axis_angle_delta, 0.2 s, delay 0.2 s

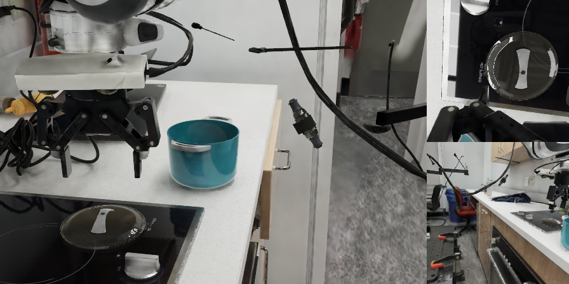R 657 -132 73, 0 -1 -100, 99 15 0, 88. Camera 410 476 374, 15 -92 -37, -99 -16 0

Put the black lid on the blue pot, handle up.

position: 0.1 0.5 -2.6; rotation: 0.59 0.56 -0.59 0.5; gripper: 4.4
